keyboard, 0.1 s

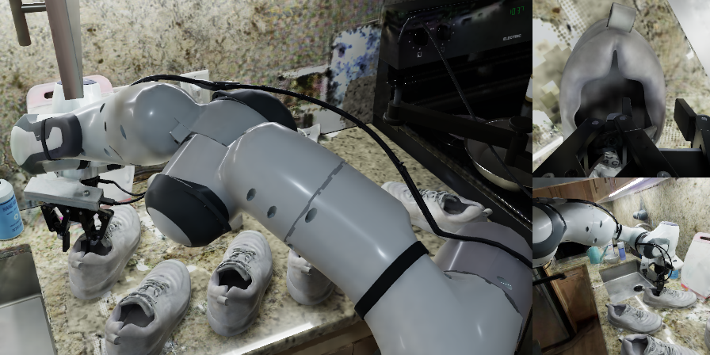R -377 824 947, -13 98 -17, -98 -10 14, 45. Camera 883, 0 57 82, 100 0 0

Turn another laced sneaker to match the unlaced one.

> d9 r10 w9 q3
